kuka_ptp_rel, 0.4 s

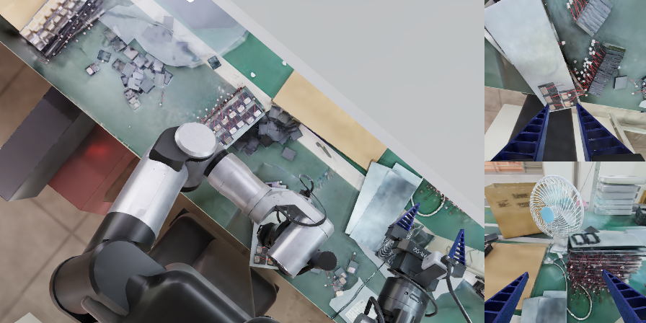R joints 10 -20 5 -136 -9 41 -81, 442 -221 240, 96 14 -25, 15 -99 2, 103. L joints -57 23 -64 -111 62 98 -19, 177 -21 92, -14 -5 -99, 28 -96 1, 39. Camera 264 170 1228, 1 0 -100, 64 -77 0

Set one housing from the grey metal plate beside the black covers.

L: PTP_REL {A1 8.28, A2 10.58, A3 -2.57, A4 -9.65, A5 -7.05, A6 -11.04, A7 -12.20}
L: GRIP(38.0)
